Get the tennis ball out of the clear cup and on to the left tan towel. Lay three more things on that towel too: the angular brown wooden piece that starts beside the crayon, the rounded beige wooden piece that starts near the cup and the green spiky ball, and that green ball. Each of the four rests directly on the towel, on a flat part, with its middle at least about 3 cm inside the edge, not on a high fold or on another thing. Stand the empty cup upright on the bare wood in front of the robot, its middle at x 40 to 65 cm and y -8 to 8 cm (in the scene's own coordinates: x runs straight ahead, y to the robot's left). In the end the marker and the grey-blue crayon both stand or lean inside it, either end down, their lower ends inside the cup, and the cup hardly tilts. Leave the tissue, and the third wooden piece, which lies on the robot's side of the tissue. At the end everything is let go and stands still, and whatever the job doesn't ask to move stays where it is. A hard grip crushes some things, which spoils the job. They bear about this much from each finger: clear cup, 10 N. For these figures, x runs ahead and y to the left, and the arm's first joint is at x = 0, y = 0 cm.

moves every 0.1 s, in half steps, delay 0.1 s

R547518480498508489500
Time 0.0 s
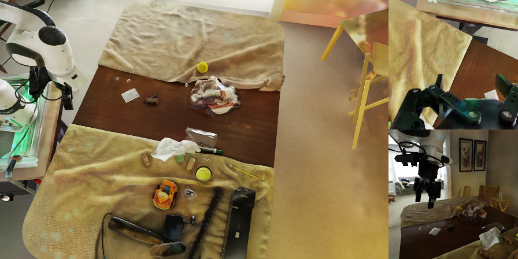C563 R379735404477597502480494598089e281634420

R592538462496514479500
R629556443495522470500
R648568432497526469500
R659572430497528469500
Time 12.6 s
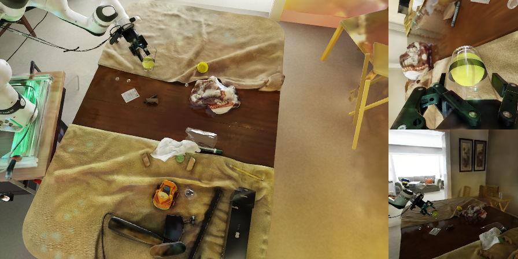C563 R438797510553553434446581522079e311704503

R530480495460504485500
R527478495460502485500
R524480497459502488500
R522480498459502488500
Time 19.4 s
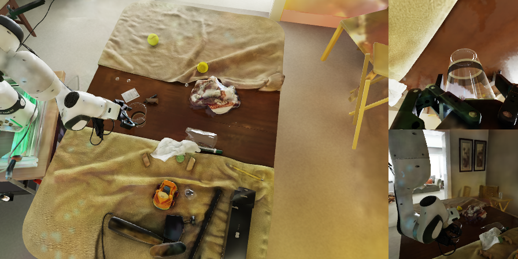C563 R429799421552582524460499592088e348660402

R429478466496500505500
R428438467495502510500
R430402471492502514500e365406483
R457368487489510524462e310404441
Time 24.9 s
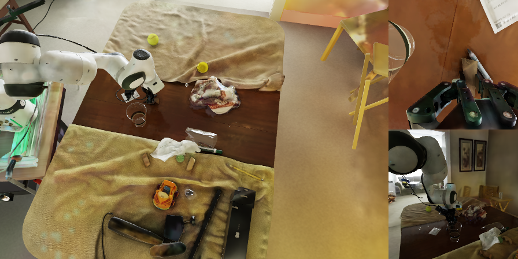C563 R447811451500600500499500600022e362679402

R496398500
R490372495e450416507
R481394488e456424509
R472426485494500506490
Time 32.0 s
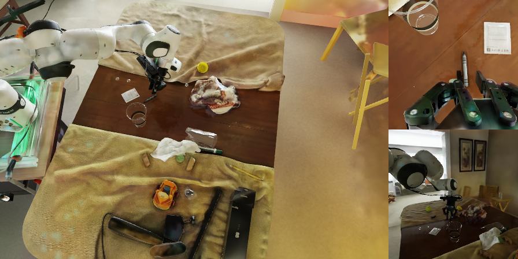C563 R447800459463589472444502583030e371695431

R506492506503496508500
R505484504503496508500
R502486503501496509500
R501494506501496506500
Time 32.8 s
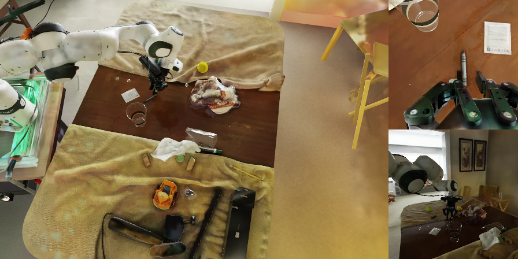C563 R448801460460587471441500581030e372701434

hold
R497498502
R497498502
hold
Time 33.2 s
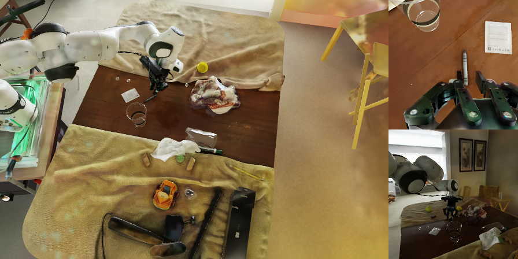C563 R448801460460587472442499581030e372701434

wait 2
R497520499
R496542498497500502500
R496554498
R500558500
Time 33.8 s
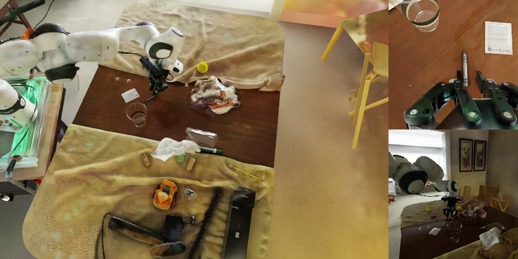C563 R447803460459587472442499581030e372702435

R507550503
R513538502
R515528502
R517522501
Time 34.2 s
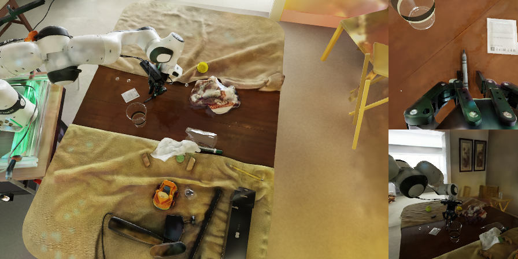C563 R446809459457586471442499581030e373706436

R517516501
R517514501
R515512502
R515512502
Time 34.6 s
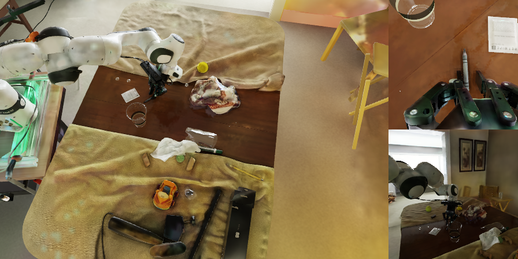C563 R446810459457586471442499582030e373708436

R515512502
R515512502
R514510500
R512508500
R508504497
R506502499
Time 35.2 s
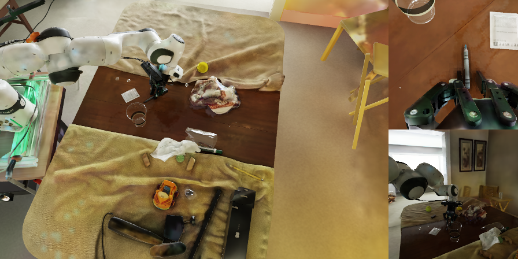C563 R447811460459587472442499581030e373709436

hold
hold
hold
hold
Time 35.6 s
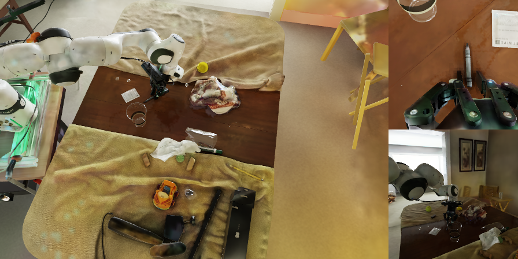C563 R448811460460587471442500581030e373709437

hold
R497498499501500502470
R497498499501500502470
R497498499501500502472
R497500499501500502482
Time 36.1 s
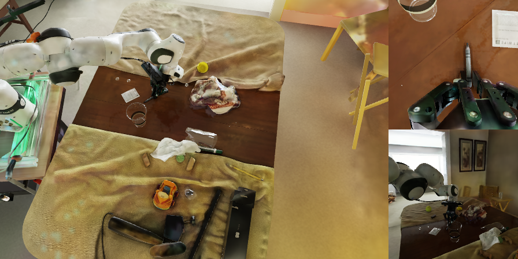C563 R448811460460587471441500581013e373709437

R497500499501500502491
R497500499501500502493
R497464499500500500493
R497430499500500500493
R496396500
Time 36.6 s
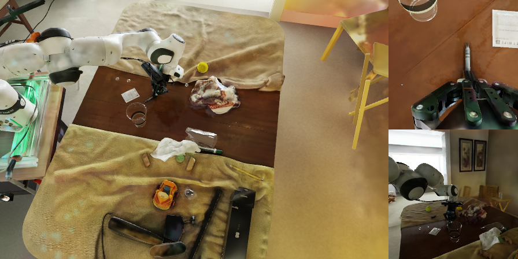C563 R449811460460587471441500581007e373708437

R491370496
R487394494
R480430494
R472466494499500506493
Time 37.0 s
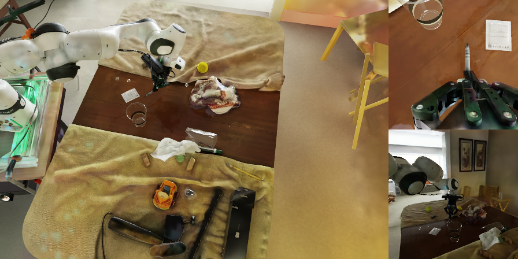C563 R451797460462588471441501581007e372703436

R471488495500500507493
R471492495500502507493
R474490495500502507493
R477488498
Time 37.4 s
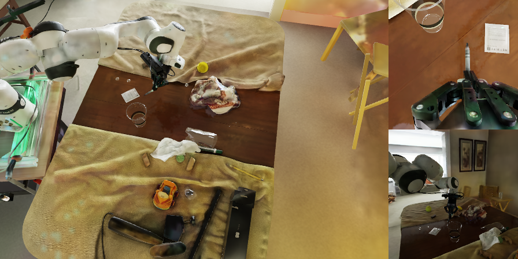C563 R450795460461587471441500581007e372701436

R481490500
R485494502
R489498502
R494502501
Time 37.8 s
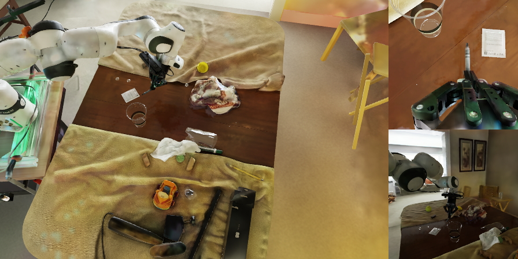C563 R448793460459587471441499581007e372699435

hold
R502504499
R504502500
R504502500
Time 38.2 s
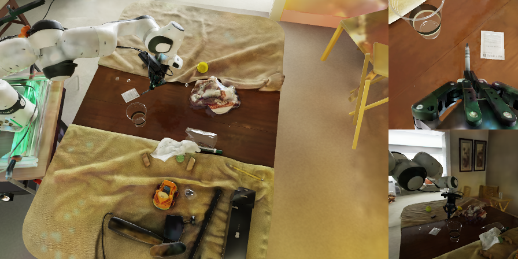C563 R447794460458586471441499581007e372698435

R504502502
R504502502
R504502502
R504502502
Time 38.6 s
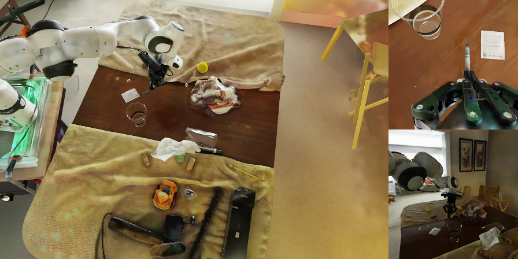C563 R447794459458586471441499581007e371697434

R504502502
R503474489509500488493
R496454479513500480493
R487416461523500469493
R473412456521498473493
R456396438524498464493
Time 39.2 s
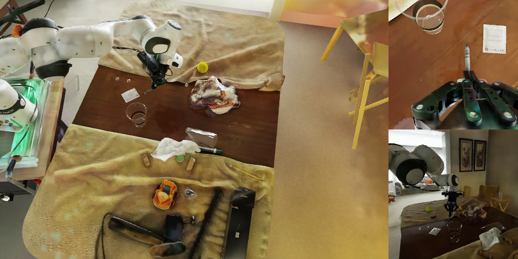C563 R451788458467592478442499582007e369688427

R448424447517496471493
R439414436524496459493
R431422423532496449493
R428424406539494438493
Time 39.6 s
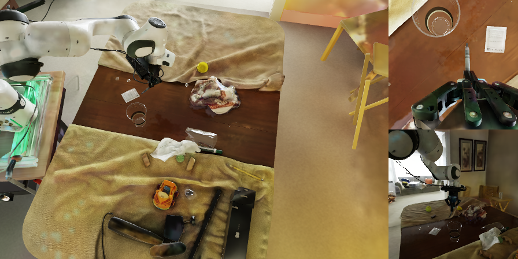C563 R450775451484599493444497583007e356667411

R416444380539494434493e292344457
R402474373536492433493e308378476
R401506382532494438493
R413518394527494441493
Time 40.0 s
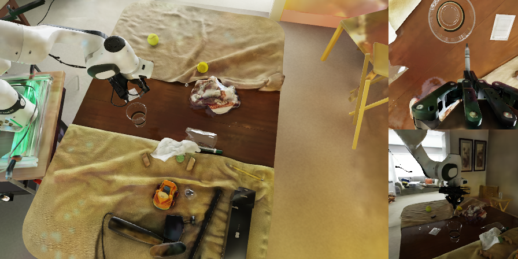C563 R445765435518596519444494582007e332649399

R440516434514494458493
R467506473506492475493
R495494510502490485493
R510484527502490487493
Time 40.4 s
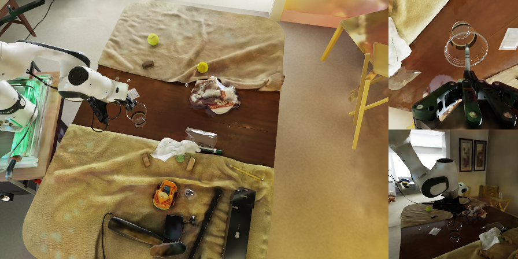C563 R434769421534590526445497583007e319645393

R513482525501490490493
R512486519501490490493
R509490511500492493493
R505496504500496496493
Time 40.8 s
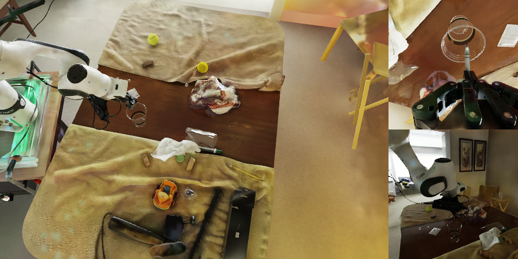C563 R435767424537589527442499582007e319645393

hold
hold
hold
hold
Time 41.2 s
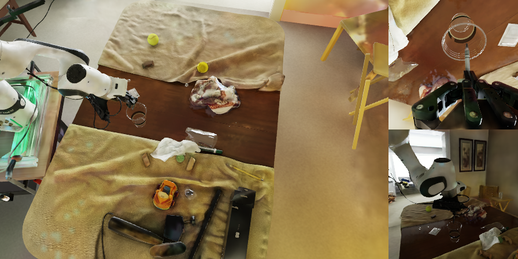C563 R435767424538588527441500581007e319645392

hold
hold
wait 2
R503532501
R506564501
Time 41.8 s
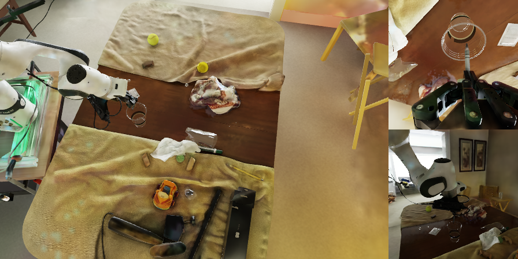C563 R435767425538588528441500581007e320645392

R505594504
R503608508
R504608510
R506602506
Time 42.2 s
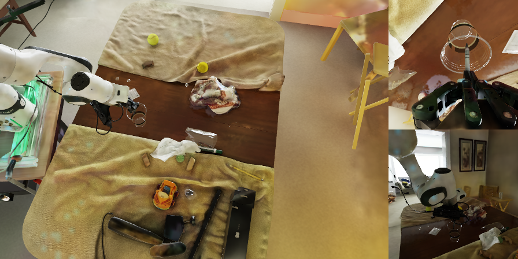C563 R435779424538588527442500581007e327649391

R509584504
R515566502
R521540499
R522520498
